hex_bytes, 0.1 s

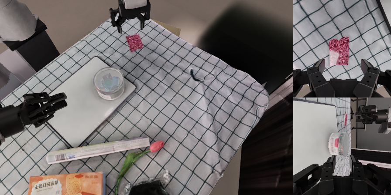R -255 517 243, 74 33 58, 26 -94 21, 30. L -59 545 561, -3 100 1, -95 -3 -30, 73. Camera 621, 0 90 44, 100 0 0

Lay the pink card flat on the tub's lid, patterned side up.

800800800800800800A6B7FF80280680080080024D
